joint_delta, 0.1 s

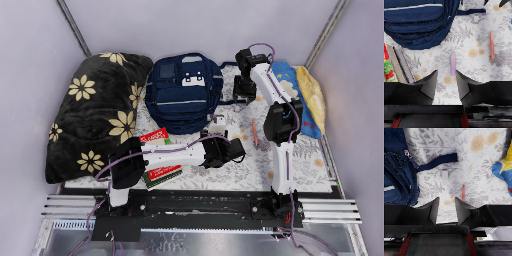R joints 15 130 126 -74 6 22, 447 -194 111, 23 -5 -97, -14 -99 2, 44. L joints -72 109 84 -45 -49 -64, 232 -55 117, 81 2 -59, 1 -100 -1, 50. Camera -186 4 946, 51 2 -86, 2 -100 -2

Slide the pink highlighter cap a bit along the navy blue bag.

R500502504499500503501 L499507500500499500499
